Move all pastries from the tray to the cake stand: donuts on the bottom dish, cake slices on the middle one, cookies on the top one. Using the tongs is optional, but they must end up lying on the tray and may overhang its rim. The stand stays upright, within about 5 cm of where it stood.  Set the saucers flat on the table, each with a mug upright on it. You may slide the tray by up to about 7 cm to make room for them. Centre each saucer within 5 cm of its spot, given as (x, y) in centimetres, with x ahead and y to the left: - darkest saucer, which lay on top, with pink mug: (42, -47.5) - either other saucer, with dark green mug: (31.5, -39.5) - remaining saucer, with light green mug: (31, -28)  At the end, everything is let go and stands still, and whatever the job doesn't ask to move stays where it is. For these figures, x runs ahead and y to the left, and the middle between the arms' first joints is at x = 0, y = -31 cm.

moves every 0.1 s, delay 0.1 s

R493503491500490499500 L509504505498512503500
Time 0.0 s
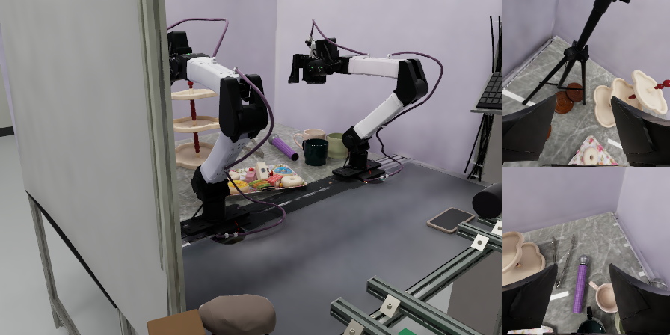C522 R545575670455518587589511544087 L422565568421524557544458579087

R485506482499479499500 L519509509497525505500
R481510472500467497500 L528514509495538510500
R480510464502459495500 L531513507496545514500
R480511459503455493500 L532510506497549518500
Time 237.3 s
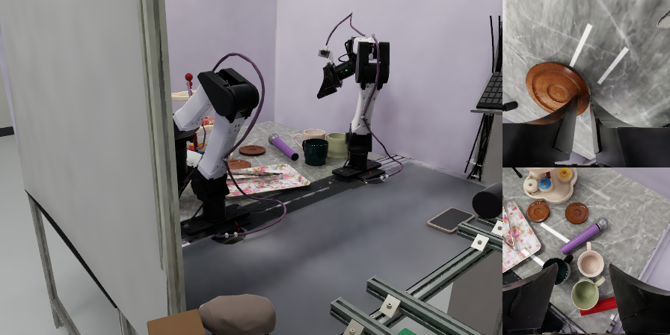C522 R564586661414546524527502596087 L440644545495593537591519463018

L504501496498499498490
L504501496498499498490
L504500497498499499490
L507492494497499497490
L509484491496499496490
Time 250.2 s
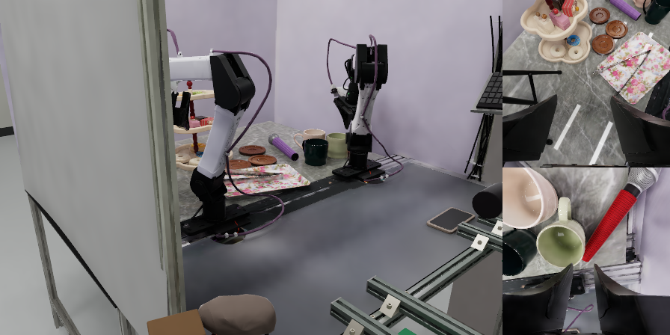C522 R595619659481592533588501547036 L441589565533540586592506462085

L504491505506502492500
L502491506505502492500
L502491506505502492500
L502492506505501492500
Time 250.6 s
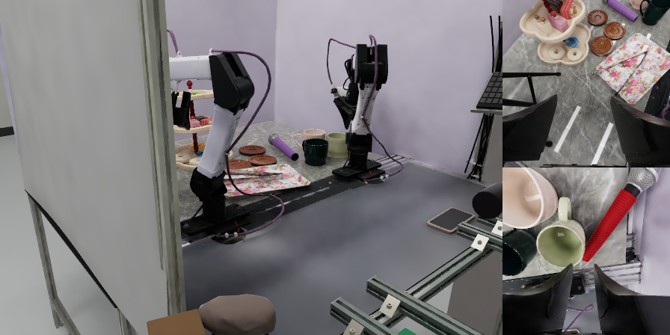C522 R595619659481592533588501547036 L442589565534538586592505461085

L502494504504501494500
L502495502503500496500
L501497501
hold
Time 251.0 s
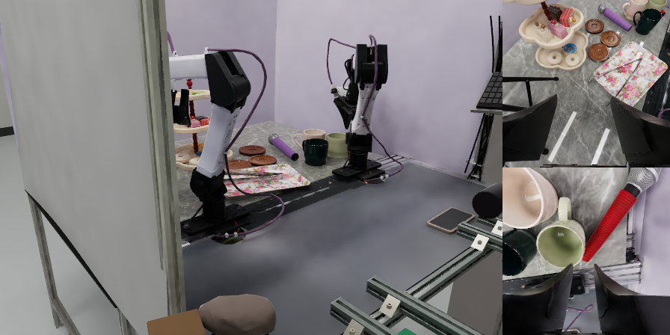C522 R595619659481592533588501547036 L442587566537533587592501460085

hold
hold
hold
R496510506501500500500
R493521513502500501500
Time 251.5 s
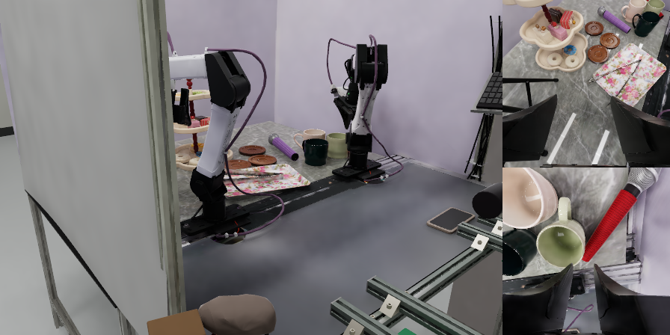C522 R595619659481592533588501547036 L443587567538532587592501460085

R493528512501500501500
R496529509
R499523509502502500500
R500518509504502500500
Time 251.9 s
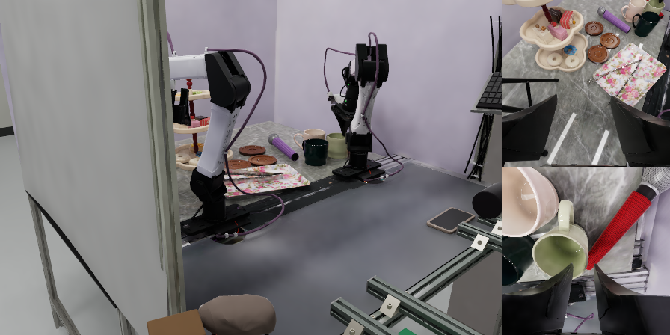C522 R593627659480593530587503548036 L443587567538532587592501460085

R500512509503501500500
R500507508503501500500
R500502507503501500500
R500501505
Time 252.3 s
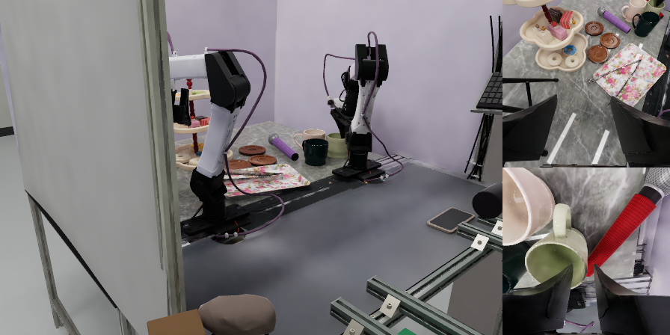C522 R593631661480593531588503548036 L443587567538532587592501460085

R500501503502501500464
R501501502501502500464
R501501502501501500476
hold
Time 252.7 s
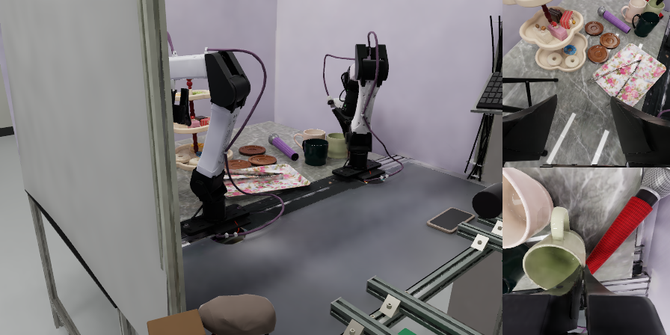C522 R593631661480592533588502548005 L443587567538532587592501460085

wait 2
R500491498499500500496
R501482495
R504469492
R507457490
R507454494
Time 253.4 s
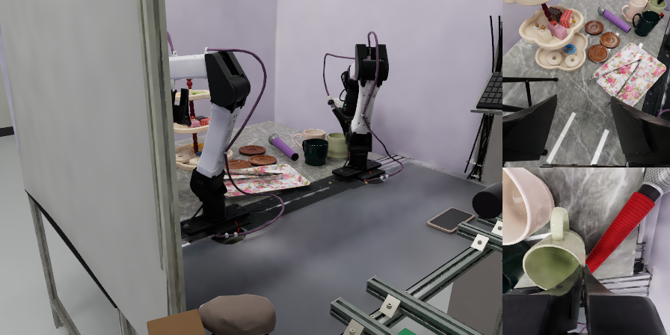C522 R594629660481593531588503547005 L443587566537533587592501460085

R507458496503499500496
R503472494
R501482493
R499485496
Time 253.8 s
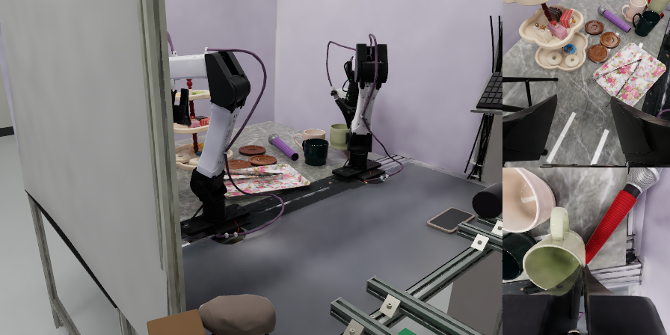C522 R596621659482593532589501546005 L442587566537533587592501460085

R499485499
R500485501503499501496
R500485502503499501496
R500486503503499501496
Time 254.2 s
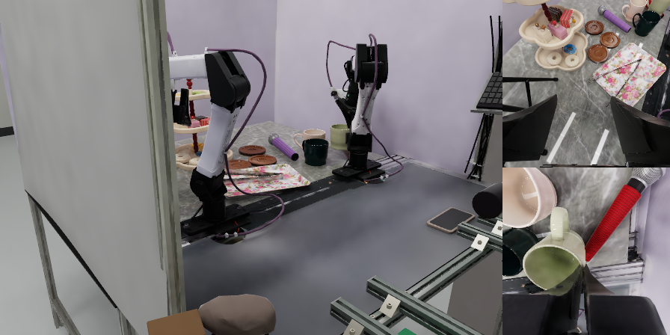C522 R596620658482593531589502546005 L442587566537533587592501460085

R498491502
R497497500
R497501498
R498501499
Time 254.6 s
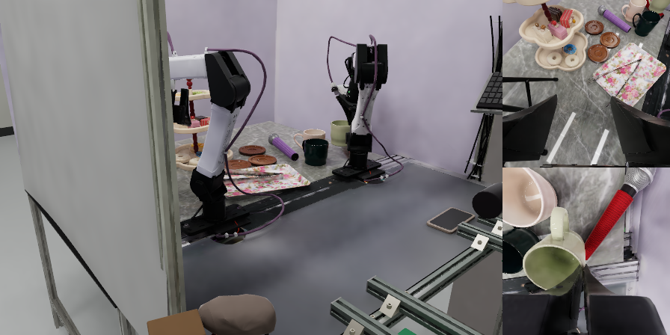C522 R596617659482593533588500547005 L442587566537533587592501460085

hold
hold
hold
hold
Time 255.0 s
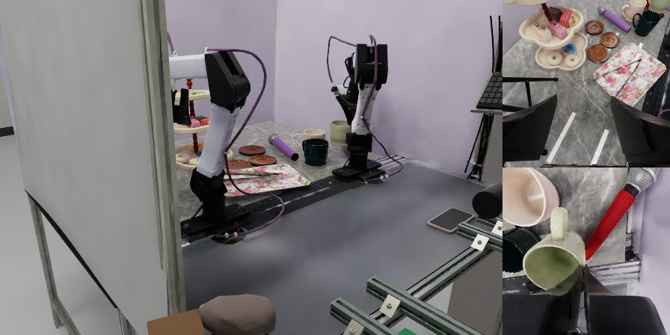C522 R596617659481593533588502547005 L442587566537533587592501460085

R496487491498504501496
R493473481495508502496
R487450474496516502496
R482435471497523501496
R464444470498526501496
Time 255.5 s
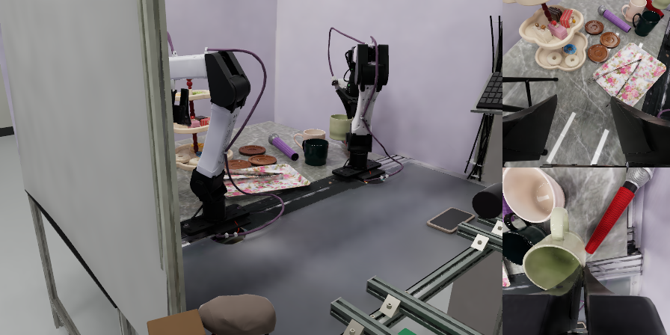C522 R594611657481592533590503544005 L442587566537533587592501460085

R451460468498528500496
R437489468495525500496
R433506472495523500496
R433517480497522499496
